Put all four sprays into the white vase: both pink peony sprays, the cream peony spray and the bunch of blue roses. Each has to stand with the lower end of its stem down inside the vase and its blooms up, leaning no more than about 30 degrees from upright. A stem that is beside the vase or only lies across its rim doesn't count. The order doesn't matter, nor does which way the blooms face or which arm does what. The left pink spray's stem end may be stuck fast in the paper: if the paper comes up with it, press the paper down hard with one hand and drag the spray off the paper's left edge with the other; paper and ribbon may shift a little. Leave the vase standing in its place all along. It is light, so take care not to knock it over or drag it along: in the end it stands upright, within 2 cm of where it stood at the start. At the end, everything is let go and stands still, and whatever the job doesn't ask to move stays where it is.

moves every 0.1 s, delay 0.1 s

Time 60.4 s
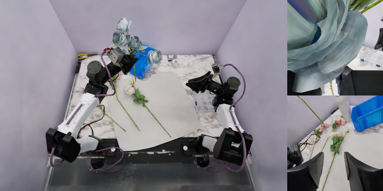C561 R564672369420498560550551570040 L488632380573474564568513428013

R542464524472526521500 L436466564503462498490
R540469523473525520500 L437472569502463498490
R538473522474524519500 L438476570501464498490
R532481518478521516500 L439476566501465498490
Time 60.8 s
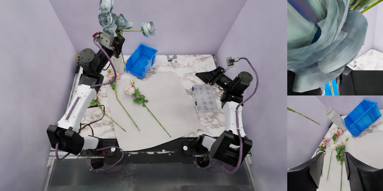C561 R573661374433499574553569549040 L474621396551468580586515451013

R528487516481518514500 L440474560502467498490
R521496512486513510500 L448479547502472498490
R515500510489509507500 L455484537501476499490
R512502508493506504500 L468494523499484499490
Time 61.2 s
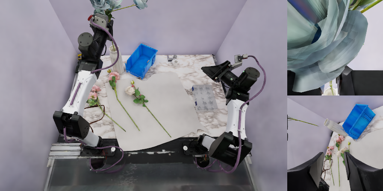C561 R578657376443504582549581530040 L460611415525463589597516479013

R510500508495505502500 L478499513499489499490
R510499507497504501500 L485504507498493499490
R510498507498504500500 L488504505498495499490
R508498506499503500500 L489504505498496499490
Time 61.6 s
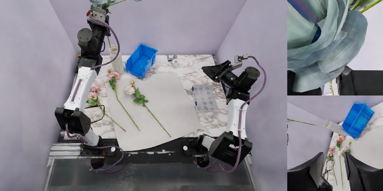C561 R579657377445506583549583526040 L457610417520463591598516485012

R505500504 L490504505498496500490
R502500502 L491503504499497500490
L494502503
L497502502
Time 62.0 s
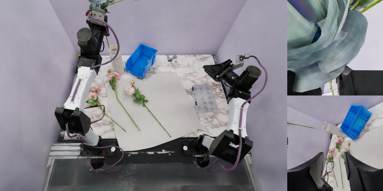C561 R580657378447507584549584524040 L455611418517464592598515488012

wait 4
L500504510499500498490
L499508519498499496490
L498512530497499494490
L497515535497499492490
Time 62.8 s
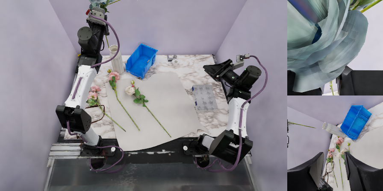C561 R581657378447506585549584524040 L455613423516465592598515489012

L497512531497499492490
L497508526498499491490
L499500513500500493490
L500495503501501494490
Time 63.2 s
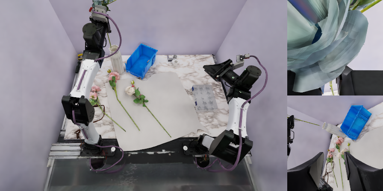C561 R581657378447506585549584524040 L454619434512468594599510491012

L500504499501501496490
L500515499502501496490
L501527501502501497490
L501537502501501497490
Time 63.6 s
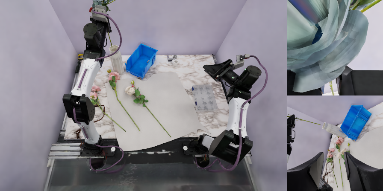C561 R581657378447506585549584524040 L454624435512469594599509490012

L500535500502501497490
L500528499504501496490
L501531502504501496490
L502537505502501497490
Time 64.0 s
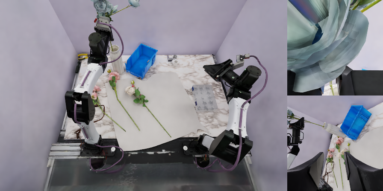C561 R581657378447506585549584524040 L454638437512472595599509490012

L502544510500501497490
L503554514497501498490
L503558516494501498490
L502556515493501498490
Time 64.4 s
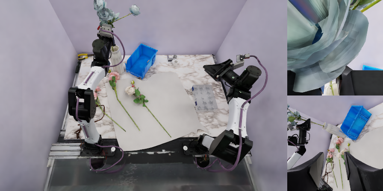C561 R581657378447506585549584525040 L455652441512475596599509490012

L501549513493500498490
L501545511492500498490
L501541509492501498490
L501540509491501498490
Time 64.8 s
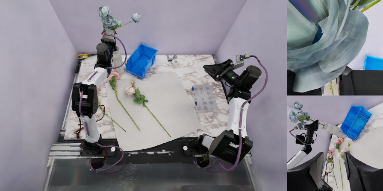C561 R581657378447506585549584525040 L455666446512484598599509489012

L501537508491501499490
L501536508490501499490
L502524505493501498490
L503512502496501498490
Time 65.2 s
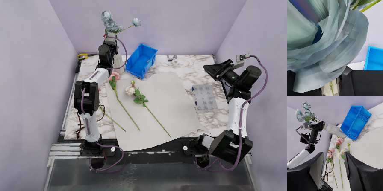C561 R581657378447506585549584525040 L454677448512492599599509489012

L503502500
L503502500
L502502500
L503502500
L502502500
L502501500
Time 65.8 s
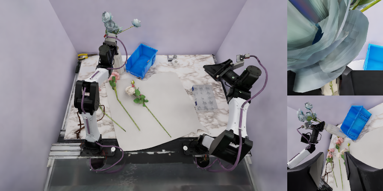C561 R581657378447506585549584525040 L454677448512493599599508489012

L502501500
L501501500499500500526
L501501500500500500526
L501500500500500500523
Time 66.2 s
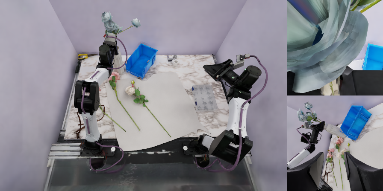C561 R581657378447506585549584525040 L454677448511494599599507489035

hold
hold
hold
hold
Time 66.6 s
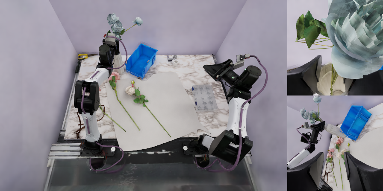C561 R581657378447506585549584525040 L454677448512494599599507489037

L499500487
L498499474
L496498458
L494497447
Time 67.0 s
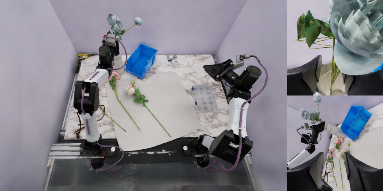C561 R581657378447506585549584525040 L454677445512493599599506489037

L493495436
L493492429
L501495422497497499500
L509498420493494498500
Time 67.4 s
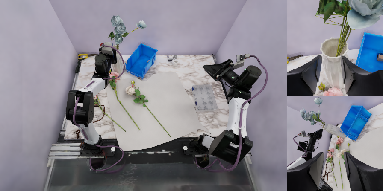C561 R581657378447506585549584525040 L451678424511497599599506489037

L524508428486489495500
L533522435479485493500
L533540444472481492500
L529555447466477493500
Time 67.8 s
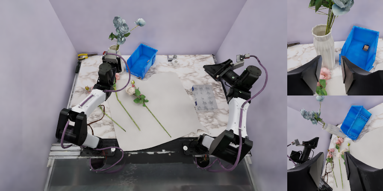C561 R581657378447506585549584525040 L465675404506507600600499494037

L523555447465474493500
L522543447468473493500
L522542447468472494500
L521547444467473495500
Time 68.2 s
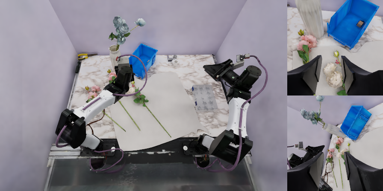C561 R581657378447506585549584525040 L480686390493537593599490512037

L520550441466473496500
L518549437466473497500
L517546436467473498500
L518543436468474498500
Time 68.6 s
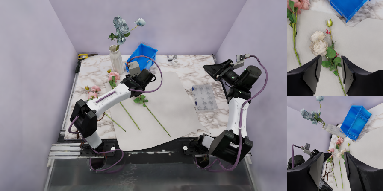C561 R581657378447506585549584525040 L494697378480565574593489534037

L520549437470476498500
L523554440471478498500
L521557451477483499500
L520558463482487500500
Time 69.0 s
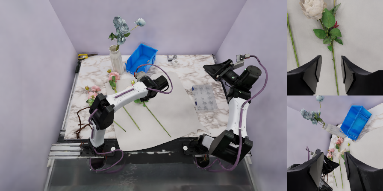C561 R581657378447506585549584525040 L505713364472582550585497553037

L513548476489491501500
L509538485494494501500
L504522491497497501500
L500511493
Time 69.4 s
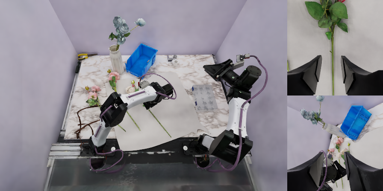C561 R581657378447506585549584525040 L510725360470586541581500558037

L495505493499499503500
L492505492498500504500
L491505492498500505500
L491505492498501505500
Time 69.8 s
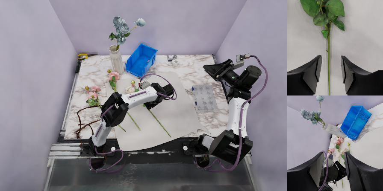C561 R581657378447506585549584525040 L511726360472586541580498560037

L491505493498501505500
L491504495498500504500
L493502497499500503500
L495500499
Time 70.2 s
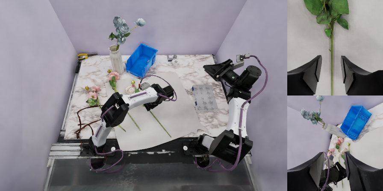C561 R581657378447506585549584525040 L510727358469586540581501559037

L497500500
L499499501
L500499502
L500498502
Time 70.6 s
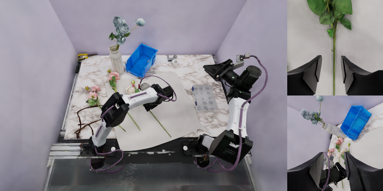C561 R581657378447506585549584525040 L509727358468586540581502559037

L500499502
L500499502
L500499502
L500499502
L500499502
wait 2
L498510506
L495521512
L493533516
L491540521500502500500
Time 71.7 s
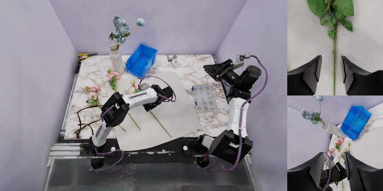C561 R581657378447506585549584525040 L508730358468586540580503560037

L493539521
L496535519501503499500
L501521514502503498500
L502515511502502498500
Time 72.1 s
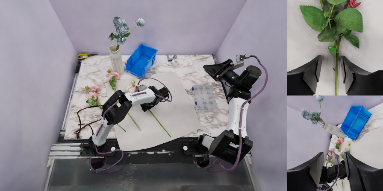C561 R581657378447506585549584525040 L505739362466586539581505558037

L502515511502501497463
L502515510501500497463
L498514508500500499477
L492514501497500502500
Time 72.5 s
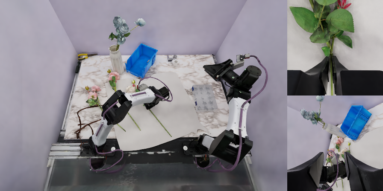C561 R581657378447506585549584525040 L507739364470586542581499558003

L492514501497500502500
L492514501497500502500
L494499498497500502498
L496484495497500502498
L499464491498500502498
L503443488
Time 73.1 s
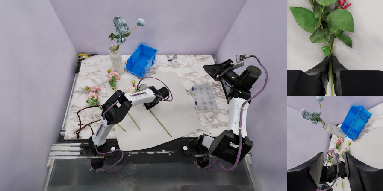C561 R581657378447506585549584525040 L506739364469586541581501558003

L505424490504502499498
L503411489508505498498
L489408492516510500498
L478407499522514501498
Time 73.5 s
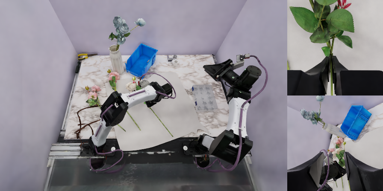C561 R581657378447506585549584525040 L508720361469584545583500555003

L468415507528517502498
L462426511531520504498
L465434515532521505498
L472435519534522504498
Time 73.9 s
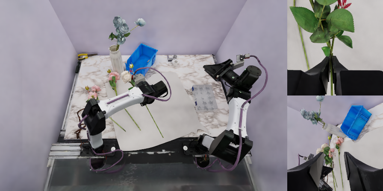C561 R581657378447506585549584525040 L497700360476572565590492542003

L477432522536523503498
L477430523537523502498
L478425526537523502498
L478420530538522501498
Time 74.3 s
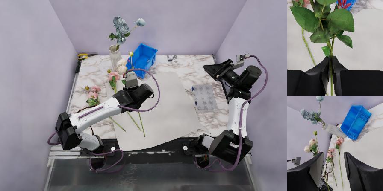C561 R581657378447506585549584525040 L485684361494547588598486514003

L480416535539522501498
L483416536538524501498
L487412540538527502498
L490409542539529502498
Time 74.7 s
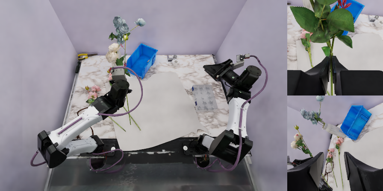C561 R581657378447506585549584525040 L473667371505520598599486498003

L493405545541532503498
L497403546542533504498
L501400548542534505498
L505391547543535505498
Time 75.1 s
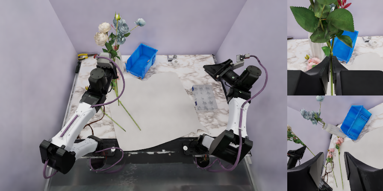C561 R581657378447506585549584525040 L461653390520498598598490480003

L505383544545535505498
L503380538547534505498
L503388530545531505498
L504398523542529506498
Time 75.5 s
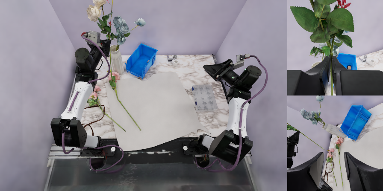C561 R581657378447506585549584525040 L456633410538474589592498460002

L506414510535525506499
L506427500531521506499
L508446487523515505499
L508460480518511505499
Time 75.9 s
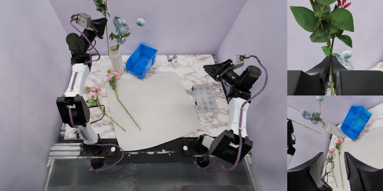C561 R581657378447506585549584525040 L454615422554453570582511444002

L508471478513508504499
L507474480512506504499
L504476482511504504499
L503477484510503504499
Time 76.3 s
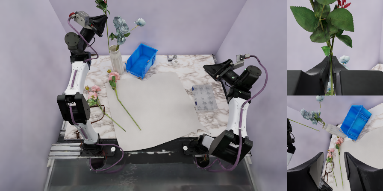C561 R581657378447506585549584525040 L456612420558451566579514441002

L502479486509502503499
L502486490506501502499
L501493494503501501499
L500498498
